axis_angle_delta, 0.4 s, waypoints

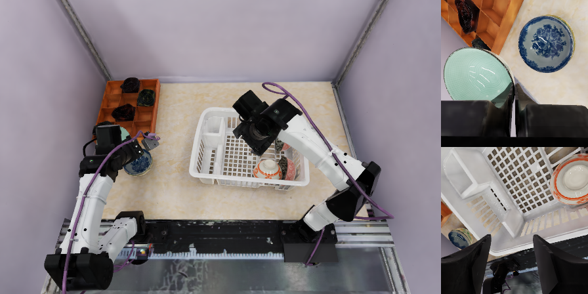R 254 -85 245, 42 4 -91, -62 -71 -32, 62. L 248 351 190, 64 6 -77, -67 -45 -59, 3. Camera -154 -17 947, 48 3 -87, 0 -100 -3

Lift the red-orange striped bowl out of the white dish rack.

right position: -2.0 -4.6 -5.5; rotation: -0.98 0.13 0.14 18.9; gripper: 6.3
left position: -0.7 4.4 -3.8; rotation: -0.88 0.40 -0.27 14.1; gripper: 0.0
